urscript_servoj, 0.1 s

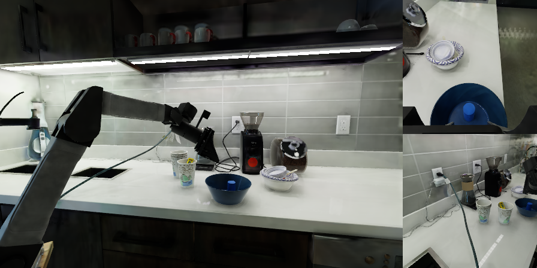R joints 18 117 110 -32 42 28, 537 71 157, 75 -46 -47, -52 -85 1, 48. Camera 176 -414 315, 52 85 -11, 85 -53 -1
servoj([0.3125, 2.0441, 1.9155, -0.5583, 0.7346, 0.4933])
rq_move(90)

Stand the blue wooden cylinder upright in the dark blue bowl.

halt
